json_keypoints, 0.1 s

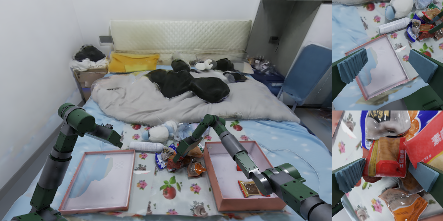R 687 -87 55, -8 44 -90, 68 -64 -37, 78. L 623 229 253, 39 -17 -90, -40 -92 0, 77. Base. Camera 136 -3 786, 80 -1 -59, -2 -100 0
{"right": {"points": [696.3, -139.6, 162.6, 653.8, -55.6, 73.3, 720.6, -118.1, 37.0]}, "left": {"points": [575.4, 249.2, 361.6, 603.1, 184.3, 253.1, 642.2, 273.0, 253.3]}, "base": [0.0, 0.0, 0.000]}

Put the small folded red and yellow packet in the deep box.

{"right": {"points": [697.2, -138.4, 159.1, 654.9, -54.7, 69.6, 721.4, -117.1, 33.6]}, "left": {"points": [575.3, 249.4, 361.6, 603.3, 184.7, 253.1, 642.2, 272.9, 253.4]}}
